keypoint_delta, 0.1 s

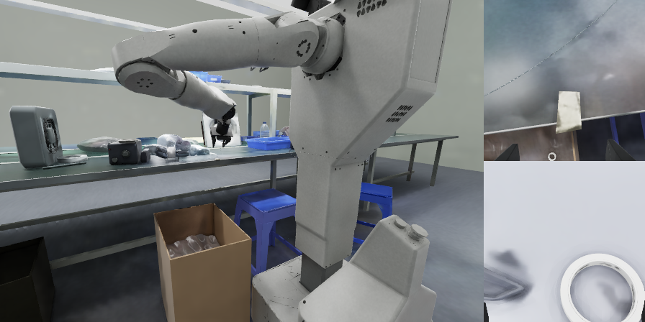R 111 -390 1701, -48 54 69, 82 0 57, 89. L -120 126 1022, -26 82 51, 93 7 36, 49. Camera 206, 0 20 98, 100 0 0

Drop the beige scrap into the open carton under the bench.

R500500500496500497504500502 L492524517505501502495499502
